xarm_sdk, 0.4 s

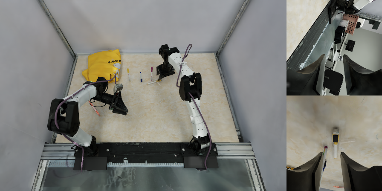R 489 -106 58, 13 6 -99, -94 -32 -14, 33. L 182 104 164, -21 -91 -36, 3 -37 93, 32. Camera -164 -20 961, 48 3 -87, 0 -100 -3
right.set_servo_cartesian([489.0, -106.0, 58.0, -171.9, 0.7, -70.9])
right.set_gripper_position(318)
left.set_servo_cartesian([181.9, 104.4, 164.1, 111.1, 5.7, -10.5])
left.set_gripper_position(303)

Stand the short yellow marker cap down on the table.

right.set_servo_cartesian([485.4, -109.7, 28.6, -172.4, 0.8, -71.3])
right.set_gripper_position(365)
left.set_servo_cartesian([181.9, 104.4, 164.3, 111.1, 5.7, -10.5])
left.set_gripper_position(305)
